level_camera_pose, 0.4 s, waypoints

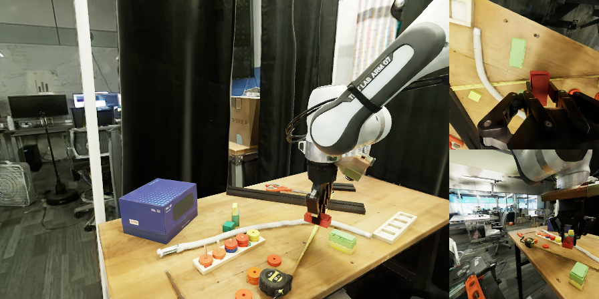R 246 348 631, 3 100 5, -63 6 -78, 32. Camera 448, -1 24 97, 100 3 0
R562587408503600505437506422032

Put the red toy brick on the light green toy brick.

R576589406504599511428511431000
